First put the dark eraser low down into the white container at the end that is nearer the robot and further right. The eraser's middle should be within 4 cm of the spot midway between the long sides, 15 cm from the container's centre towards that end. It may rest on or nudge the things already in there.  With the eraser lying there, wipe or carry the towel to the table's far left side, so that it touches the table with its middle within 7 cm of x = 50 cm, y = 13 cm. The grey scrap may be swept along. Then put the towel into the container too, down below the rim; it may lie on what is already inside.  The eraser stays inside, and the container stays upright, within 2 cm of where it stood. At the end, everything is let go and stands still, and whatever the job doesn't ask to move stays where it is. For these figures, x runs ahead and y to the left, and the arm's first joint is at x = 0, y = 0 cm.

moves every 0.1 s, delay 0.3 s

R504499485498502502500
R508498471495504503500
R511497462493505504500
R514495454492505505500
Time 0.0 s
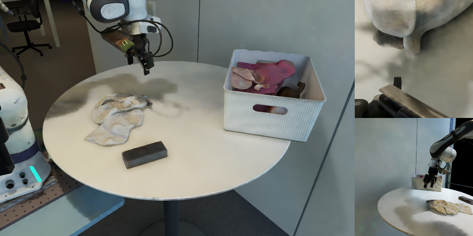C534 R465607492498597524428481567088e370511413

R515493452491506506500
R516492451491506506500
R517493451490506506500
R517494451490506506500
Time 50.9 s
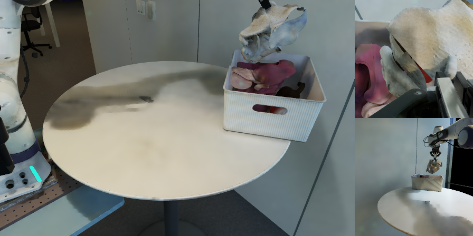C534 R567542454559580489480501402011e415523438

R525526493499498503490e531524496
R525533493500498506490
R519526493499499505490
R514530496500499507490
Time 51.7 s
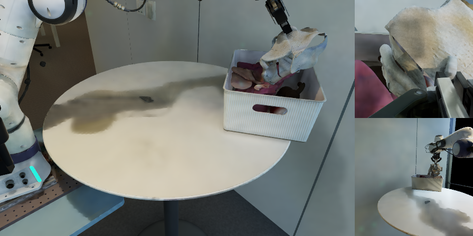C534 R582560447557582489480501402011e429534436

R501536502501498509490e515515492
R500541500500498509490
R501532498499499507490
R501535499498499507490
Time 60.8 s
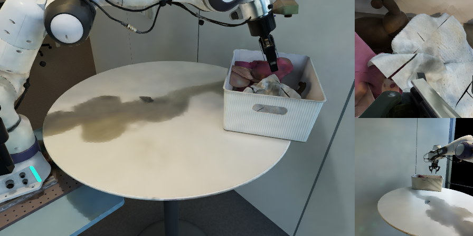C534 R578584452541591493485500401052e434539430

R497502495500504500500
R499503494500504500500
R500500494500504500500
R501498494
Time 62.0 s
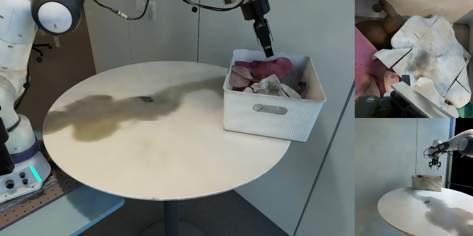C534 R573575452543590491481499402074e429533429

R502501501
R502501501
R503501501
R503501501
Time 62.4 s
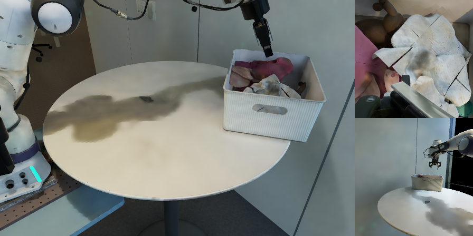C534 R572575452542590491481499402074e429533429

R503501501
R502500500
hold
hold
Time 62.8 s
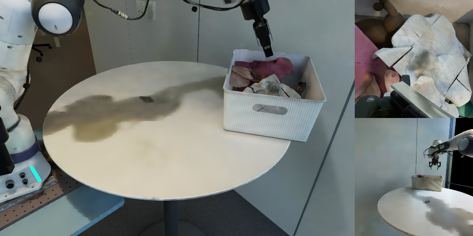C534 R573576452542590491481499402074e430533429

hold
hold
hold
hold
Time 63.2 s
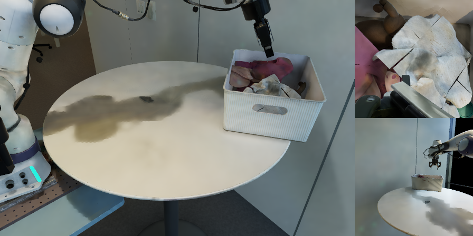C534 R573575452542590491481499402074e430534429

hold
hold
hold
hold
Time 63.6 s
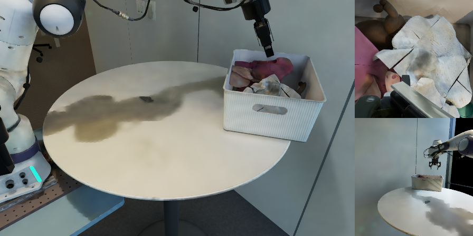C534 R573575452542590491481499402074e430534429

hold
hold
hold
hold
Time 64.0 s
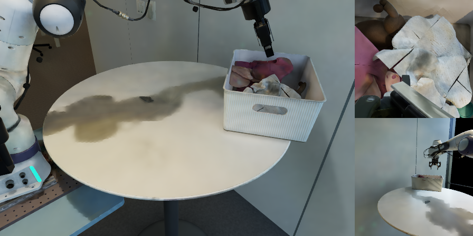C534 R573575452542590491481499402074e430534429

hold
hold
hold
hold
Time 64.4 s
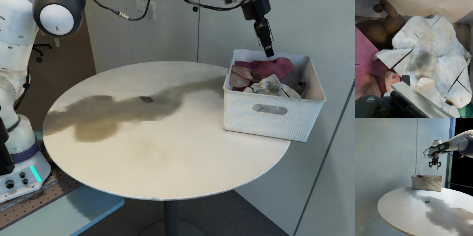C534 R573575452542590491481499402074e430534429

done
